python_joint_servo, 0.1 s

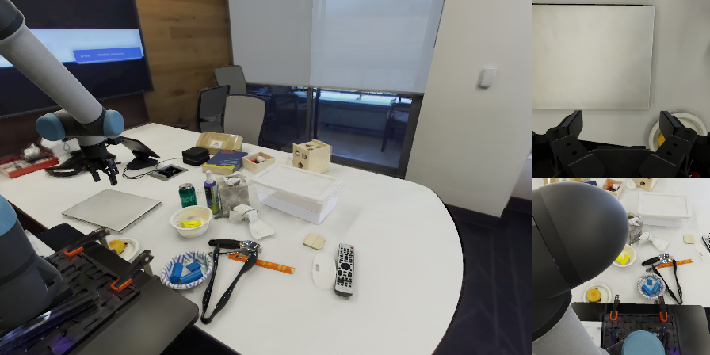R joints -152 -67 118 -141 -90 20, 393 356 188, 0 -1 -100, 14 -99 1, 85. Camera -52 -639 641, 75 48 -45, 52 -85 -4
arm.servo_j([-2.660, -1.161, 2.060, -2.466, -1.574, 0.343])
arm.gripper.move(0.085)

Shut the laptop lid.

finish()
